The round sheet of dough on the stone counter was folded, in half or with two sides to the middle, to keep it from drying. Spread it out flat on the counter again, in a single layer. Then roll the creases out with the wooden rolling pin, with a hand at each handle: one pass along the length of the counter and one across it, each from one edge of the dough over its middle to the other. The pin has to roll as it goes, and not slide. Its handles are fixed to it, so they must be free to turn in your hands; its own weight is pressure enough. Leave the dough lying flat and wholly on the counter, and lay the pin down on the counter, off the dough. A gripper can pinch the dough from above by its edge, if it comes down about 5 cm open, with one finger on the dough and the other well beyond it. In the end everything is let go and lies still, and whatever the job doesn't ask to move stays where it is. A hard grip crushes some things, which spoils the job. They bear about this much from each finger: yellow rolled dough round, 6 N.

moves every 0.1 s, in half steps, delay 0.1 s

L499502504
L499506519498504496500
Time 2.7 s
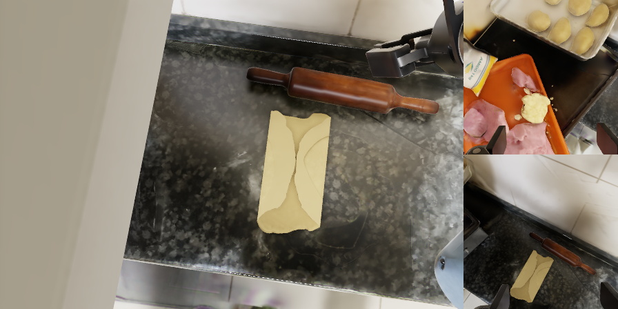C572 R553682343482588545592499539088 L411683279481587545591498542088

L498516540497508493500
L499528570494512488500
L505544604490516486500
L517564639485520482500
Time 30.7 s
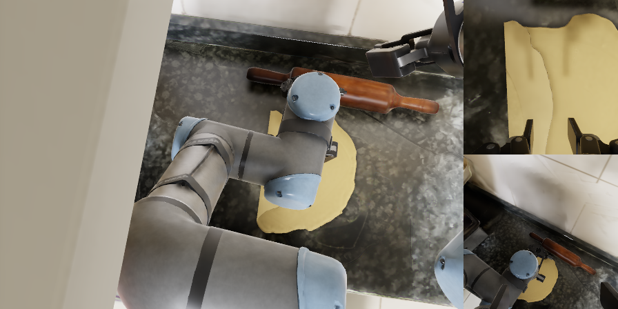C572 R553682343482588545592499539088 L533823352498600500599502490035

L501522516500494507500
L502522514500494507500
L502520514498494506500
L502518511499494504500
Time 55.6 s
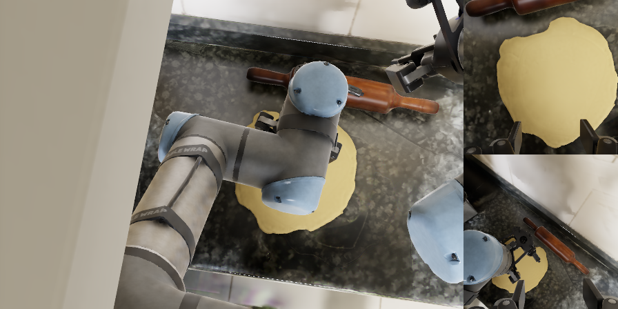C572 R560703348483591538584493553060 L529795348497600506592506461061

R516546512498490496500 L492506521505518503500
R516546512498490496500 L492506521505516503500
R515546510498490496500 L492506521505516503500
R515546510496490495500 L492506521503516502500
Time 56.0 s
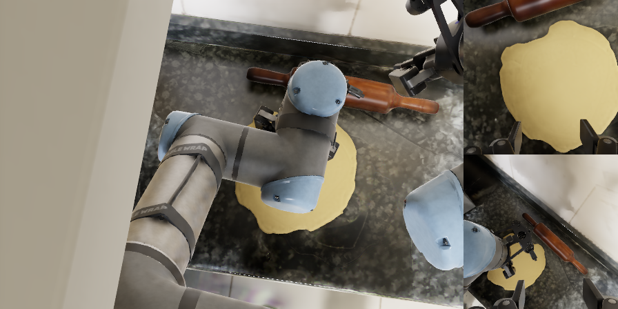C572 R562709349483591537582492557060 L528796350496600509589508454061

R515546510497490493500 L492506521503516502500
R516546512497490493500 L492506521503518502500
R515546513497490493500 L492506521505518503500
R515548513498490496500 L492506521505518503500
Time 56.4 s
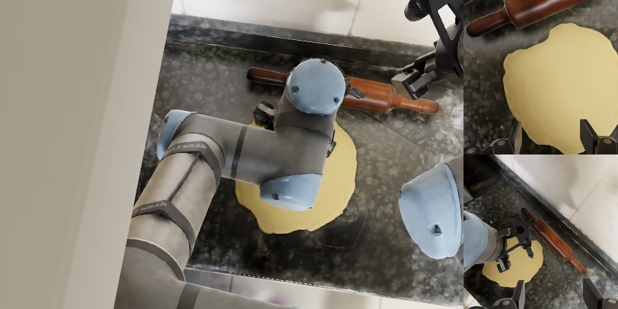C572 R564714351484592535580491560060 L528796352496599510586509449061

R515546513498492496500 L493506520505516503500
R515546510498492496500 L493506520505516503500
R515546510498492496500 L492506521503516502500
R515546510498490496500 L492506521503516502500
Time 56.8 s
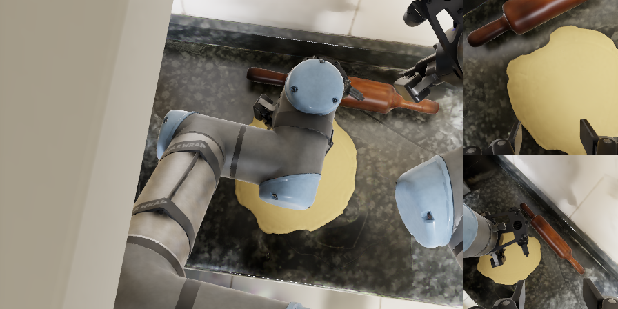C572 R566720352484593534577490563060 L527797354495599513581511443061

R516546512497490493500 L492508521503518502500
R516546512497490493500 L492508521505518503500
R516546512497490493500 L492508521505518503500
R516546512498490496500 L492506521505516503500
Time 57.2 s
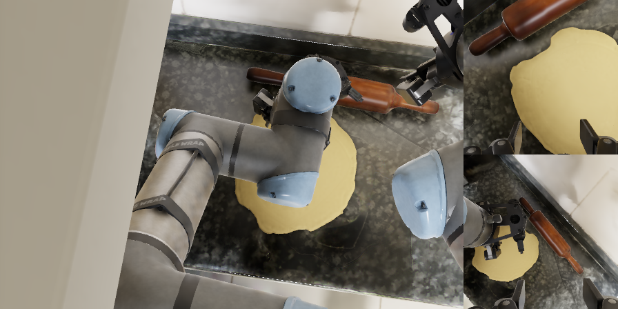C572 R567725354485594532574489567060 L526798356495599514576513437061

R515546510498490496500 L492506521505516503500
R515546510498490496500 L492506521503516502500
R515546510498490496500 L492506521503516502500
R516546512496490495500 L492506521503518502500
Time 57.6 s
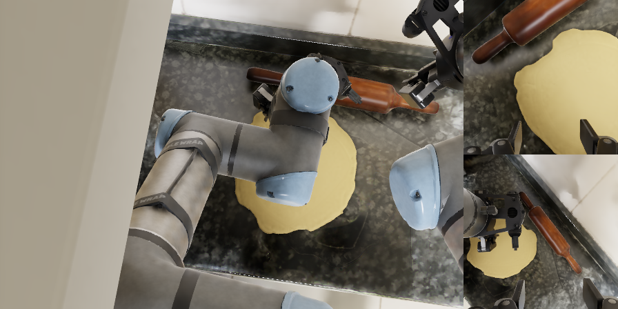C572 R569730355485594531571488569060 L525798358495599516572515433061

R516546512497490493500 L492506521503518502500
R516548512497490493500 L494506523505518503500
R516546512499492494500 L495506521505516503500
R516546512498492496500 L493506520505516503500
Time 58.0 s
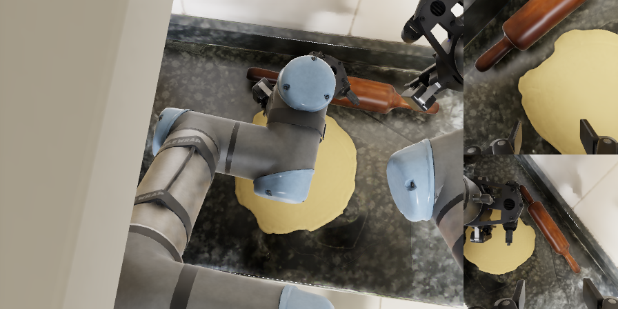C572 R571735356486595529568488572060 L525798361495598518567516428061

R516546512498492496500 L493506520505516503500
R516546512496490495500 L492506521503516502500
R515546510496490495500 L492508521503518502500
R515546510497490493500 L492508521503518502500
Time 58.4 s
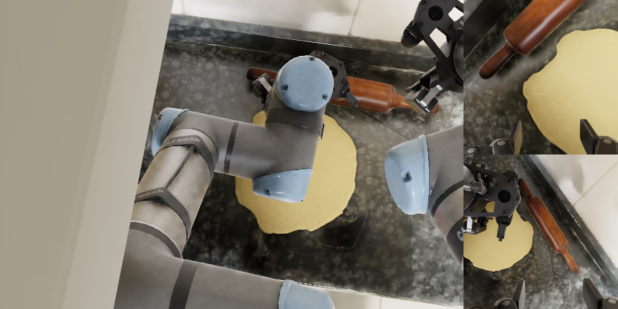C572 R573741358487595528565487575060 L524799363495598520562519424061

R516546512499490494500 L492508521503518502500
R515546510499490494500 L493506520505516503500
R516546512498490496500 L493506520505516503500
R516546512498492496500 L493506520505516503500
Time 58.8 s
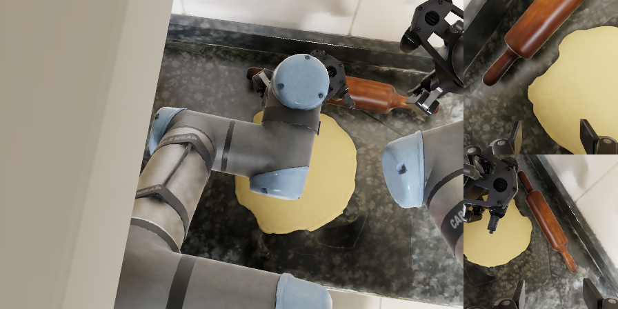C572 R575747359488596526561486578060 L523800365496597522555521419061

R516546512496492495500 L492506521505516503500
R516546512496490495500 L492506521503518502500
R516546512497490493500 L492506521503518502500
R518546510497490493500 L492506521503518502500
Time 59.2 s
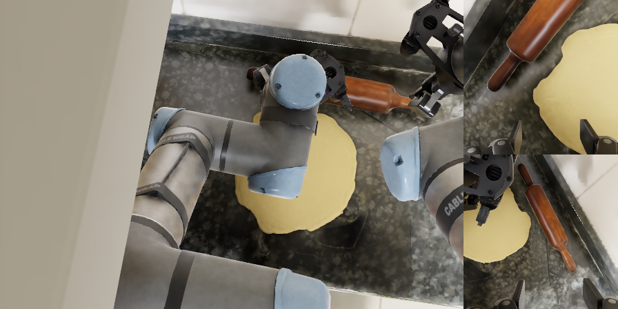C572 R576752360489596525558486580060 L523800367496597524550522416061

R518546510499490494500 L493506520503516502500
R516546509498490496500 L493508520505516503500
R516546512498490496500 L493508520505516503500
R516546512498490496500 L492508521505516503500
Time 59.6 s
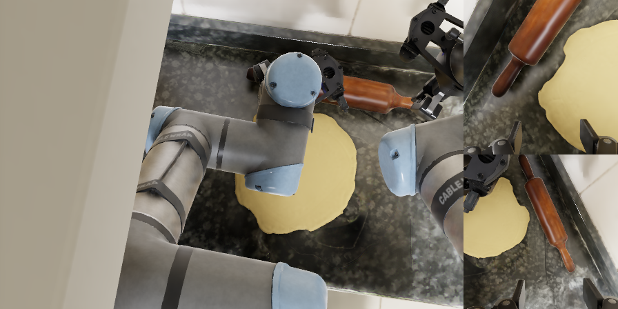C572 R578757362491597524554485583060 L522801369497597525544524413061

R516546512496492495500 L492506521505516503500
R516546512496492495500 L492506521503518502500
R516546512497492493500 L492506521503518502500
R515546510499490494500 L493506520503518502500
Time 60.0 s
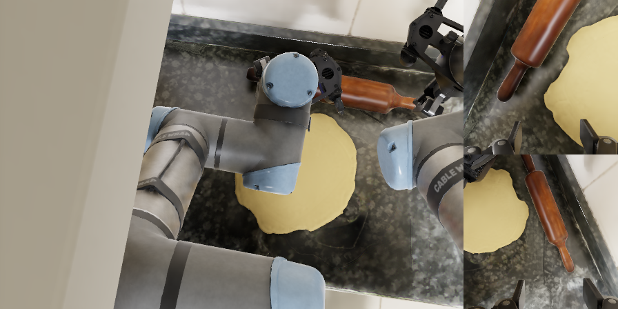C572 R580763363492597522550485585060 L521801372498596528536526411061

R515546510499490494500 L493506520503516502500
R516546509499490494500 L493506520505516503500
R518546510496490495500 L493506520505516503500
R518546510496490495500 L492508521505516503500
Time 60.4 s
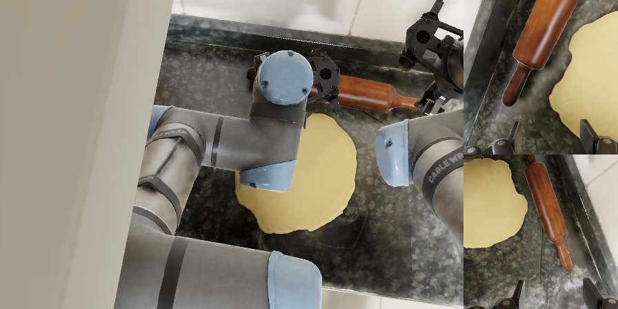C572 R582768364493598521546485587060 L521802374499596529530528409061

R516546512496490495500 L494508523505518503500
R515546513498490496500 L494508523503518502500
R515544513499492494500 L493506520503518502500
R515544513499492494500 L493506520503516502500
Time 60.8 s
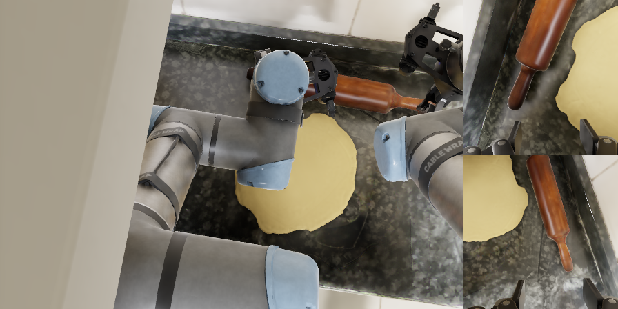C572 R584773365494598519543485589060 L520802376499595531524530408061

R516544512499492494500 L493506520503516502500
R516546512497490493500 L493506520505516503500
R516546512496490495500 L493506520505516503500
R516546512496490495500 L492508521505518503500
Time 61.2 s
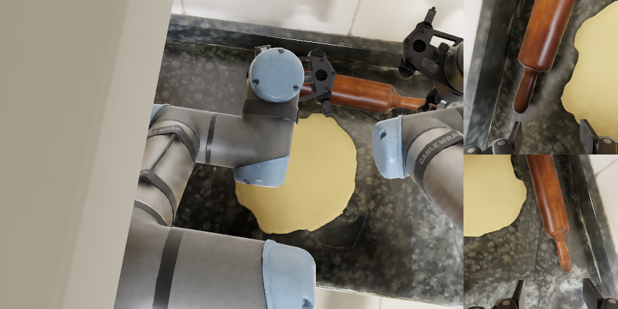C572 R586779367496598519539485591060 L519803378501595532517531407061

R518546513498490496500 L492508521503518502500
R516544512498490496500 L493508520503518502500
R516544512499490494500 L493506520503516502500
R515544513499490494500 L493506520503516502500
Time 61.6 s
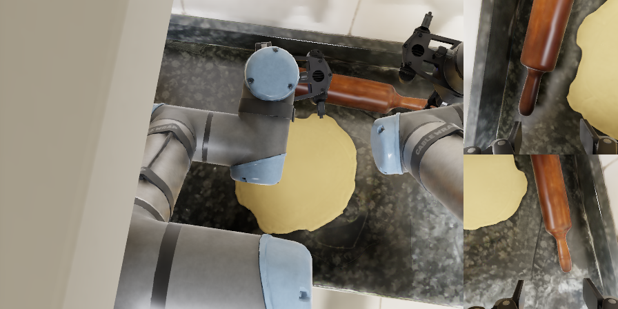C572 R587784368497598517535485592060 L519803380502594533510533406061

R515544513499490494500 L493506520505516503500
R517546514499490494500 L492506521505516503500
R517546514498492496500 L492508521505518503500
R516544512498492496500 L493508520503516502500
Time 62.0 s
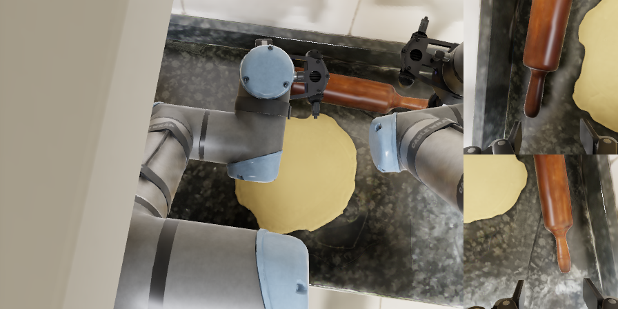C572 R589790369498599516531485594060 L518804382503594535503535406061

R516542512498492496500 L493506520503516502500
R513534509498494496500 L494506515503512502500
R511530508498494496500 L495506514503512502500
R510528510498494496500 L495506514503510502500
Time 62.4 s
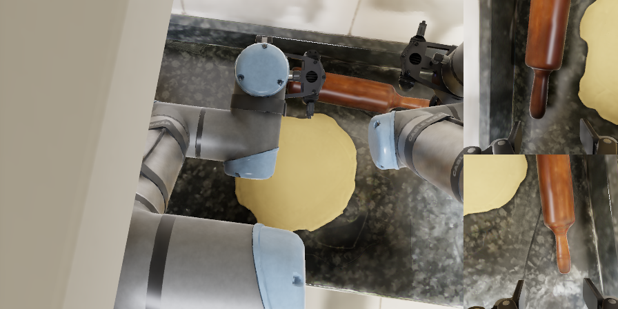C572 R591795371499599515528485595060 L517804384505593536496536407061

R509526509498494496500 L495504514503510502500
R509526509500494497500 L495504514502510501500
R510524507500494497500 L496504512502510501500
R508522506 L495504511502508501500
